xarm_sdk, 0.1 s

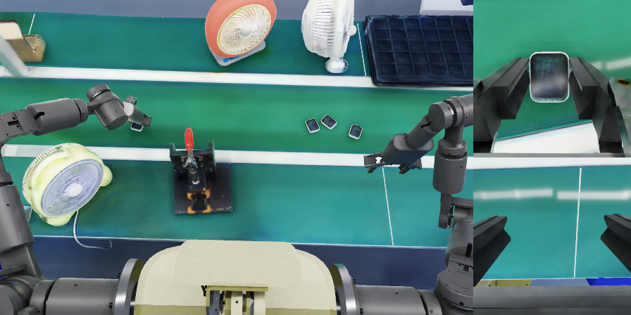R 401 -424 141, 2 -1 -100, -1 -100 1, 78. L 589 329 41, 28 -5 -96, -22 -98 -1, 36. Camera -31 9 1236, 39 0 -92, 2 -100 1
right.set_servo_cartesian([401.0, -423.6, 140.9, 179.7, -1.1, -0.3])
right.set_gripper_position(850)
left.set_servo_cartesian([589.4, 329.2, 41.3, -179.5, -16.7, -12.7])
left.set_gripper_position(392)

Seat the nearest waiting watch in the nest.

right.set_servo_cartesian([400.7, -423.4, 140.9, 179.7, -1.1, -0.3])
left.set_servo_cartesian([570.3, 335.7, 66.2, -178.7, -13.9, -11.5])
left.set_gripper_position(279)
